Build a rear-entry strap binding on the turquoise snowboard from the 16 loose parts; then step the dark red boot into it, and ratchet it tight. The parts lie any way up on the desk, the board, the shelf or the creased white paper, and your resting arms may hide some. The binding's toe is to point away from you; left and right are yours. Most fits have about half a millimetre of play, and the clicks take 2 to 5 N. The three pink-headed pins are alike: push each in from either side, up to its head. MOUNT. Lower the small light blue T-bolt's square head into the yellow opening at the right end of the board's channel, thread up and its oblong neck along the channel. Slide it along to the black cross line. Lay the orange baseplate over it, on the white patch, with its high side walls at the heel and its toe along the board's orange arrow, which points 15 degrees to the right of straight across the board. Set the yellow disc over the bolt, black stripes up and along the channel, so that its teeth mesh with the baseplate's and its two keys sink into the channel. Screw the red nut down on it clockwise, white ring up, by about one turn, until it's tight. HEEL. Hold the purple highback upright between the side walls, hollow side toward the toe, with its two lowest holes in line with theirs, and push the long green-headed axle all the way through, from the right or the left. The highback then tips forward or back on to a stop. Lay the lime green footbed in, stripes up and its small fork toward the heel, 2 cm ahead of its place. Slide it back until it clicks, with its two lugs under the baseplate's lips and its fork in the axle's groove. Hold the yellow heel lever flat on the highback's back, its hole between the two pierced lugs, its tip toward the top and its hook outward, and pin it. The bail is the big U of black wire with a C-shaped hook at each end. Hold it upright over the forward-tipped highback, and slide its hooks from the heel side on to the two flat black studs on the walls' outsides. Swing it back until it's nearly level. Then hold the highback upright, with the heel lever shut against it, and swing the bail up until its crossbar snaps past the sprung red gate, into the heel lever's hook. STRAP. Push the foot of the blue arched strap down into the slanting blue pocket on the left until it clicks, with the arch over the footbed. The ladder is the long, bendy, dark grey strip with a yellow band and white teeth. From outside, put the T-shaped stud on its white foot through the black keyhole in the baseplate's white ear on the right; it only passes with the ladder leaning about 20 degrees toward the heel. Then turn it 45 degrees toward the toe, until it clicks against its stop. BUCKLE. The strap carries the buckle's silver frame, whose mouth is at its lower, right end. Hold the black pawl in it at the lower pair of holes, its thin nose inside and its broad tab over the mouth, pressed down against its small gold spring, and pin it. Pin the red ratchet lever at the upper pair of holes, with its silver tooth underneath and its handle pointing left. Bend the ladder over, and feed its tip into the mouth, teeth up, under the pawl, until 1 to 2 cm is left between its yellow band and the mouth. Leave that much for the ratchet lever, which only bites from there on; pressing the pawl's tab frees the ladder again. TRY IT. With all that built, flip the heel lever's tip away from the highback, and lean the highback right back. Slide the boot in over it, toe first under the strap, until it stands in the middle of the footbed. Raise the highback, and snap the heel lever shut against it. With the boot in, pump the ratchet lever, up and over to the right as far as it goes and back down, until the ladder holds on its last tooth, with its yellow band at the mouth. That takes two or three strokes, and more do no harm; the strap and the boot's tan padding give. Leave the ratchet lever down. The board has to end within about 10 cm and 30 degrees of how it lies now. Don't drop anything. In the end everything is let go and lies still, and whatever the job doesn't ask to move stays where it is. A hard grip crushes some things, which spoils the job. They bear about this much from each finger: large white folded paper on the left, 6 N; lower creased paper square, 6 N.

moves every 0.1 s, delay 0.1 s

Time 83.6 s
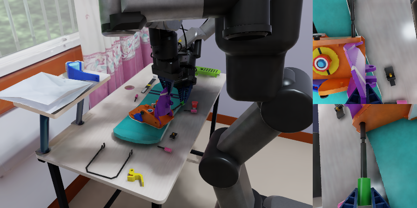C529 R528639499487564424433551554014e584547552 L509611467510598514578501438005e474521404

R498501498
R498501498
R498501497
R497501496
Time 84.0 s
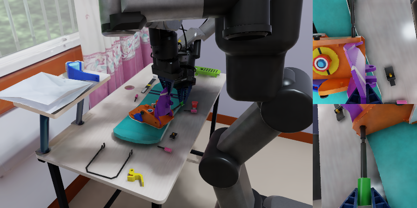C529 R527639498487564424433551554014e583548552 L509611467510598514578501438005e474521404

R497501496
R498501498
R499501498
R498501497
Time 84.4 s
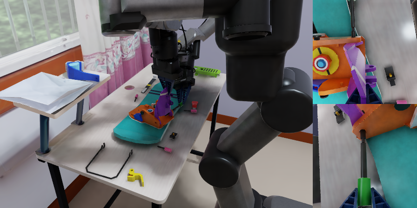C529 R526639496487564424433551554014e582548551 L509611467510598514578501438005e474521404

R497501496
R497501496
R498501497
R498501497
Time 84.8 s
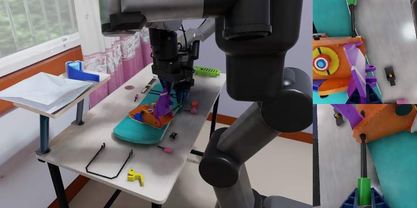C529 R525639495487564424433551554014e582548551 L509611467510598514578501438005e474521404

R498501497
R498501497
R497501496
R498501497
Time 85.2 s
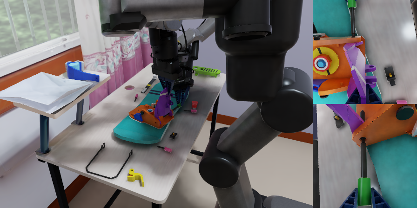C529 R524639494487564424433551554014e581549551 L509611467510598514578501438005e474521404

R498501497
R498501497
R497501496
R497501496
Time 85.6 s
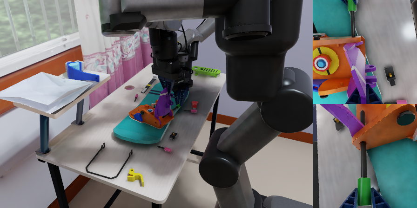C529 R523639492487564425433551554014e580549550 L509611467510598514578501438005e474521404

R498501497
R497500496
R500500500
hold
